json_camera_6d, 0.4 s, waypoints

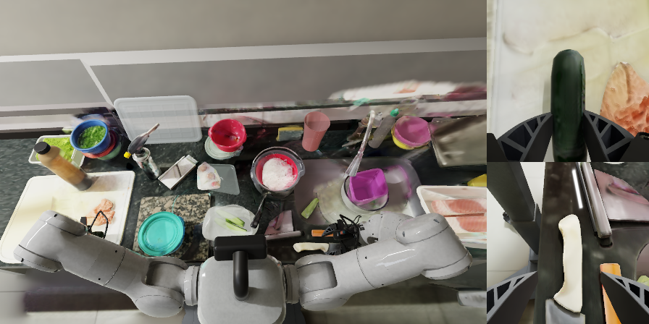R 333 328 1042, -57 43 70, 0 -86 52, 63. L -644 311 1090, -26 27 93, -7 -96 26, 33. Camera 1136, 0 -52 -85
{"right": {"position": [0.333, 0.328, 1.042], "rotation": [-0.819, -0.295, -0.492, -0.003, -0.856, 0.517], "gripper": 0.063}, "left": {"position": [-0.644, 0.311, 1.090], "rotation": [-0.964, -0.001, -0.265, -0.071, -0.962, 0.264], "gripper": 0.033}}

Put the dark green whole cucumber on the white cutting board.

{"right": {"position": [0.333, 0.328, 1.042], "rotation": [-0.819, -0.295, -0.492, -0.003, -0.856, 0.518], "gripper": 0.064}, "left": {"position": [-0.643, 0.319, 1.103], "rotation": [-0.965, -0.002, -0.263, -0.070, -0.962, 0.265], "gripper": 0.000}}
